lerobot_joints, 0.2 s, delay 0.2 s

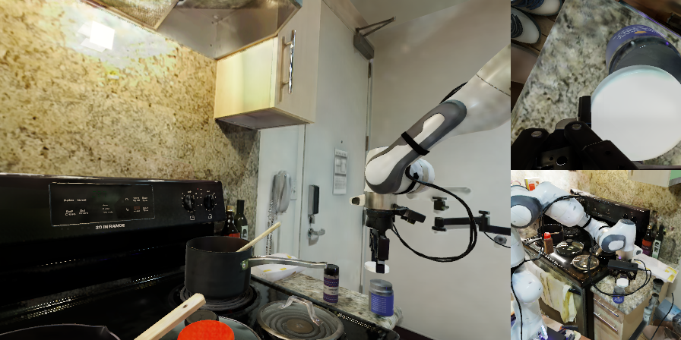R joints -16 -5 -26 -136 -3 133 -50, 366 -326 122, 0 -2 -100, -22 97 -2, 65. Camera 343 525 360, 46 -89 3, -89 -46 5
{"j1.pos": -15.6, "j2.pos": -4.9, "j3.pos": -25.8, "j4.pos": -136.3, "j5.pos": -2.9, "j6.pos": 132.8, "j7.pos": -50.4, "grip.pos": 74}

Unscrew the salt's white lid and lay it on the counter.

{"j1.pos": -15.9, "j2.pos": 10.2, "j3.pos": -25.7, "j4.pos": -121.8, "j5.pos": 6.7, "j6.pos": 130.9, "j7.pos": -49.6, "grip.pos": 29}
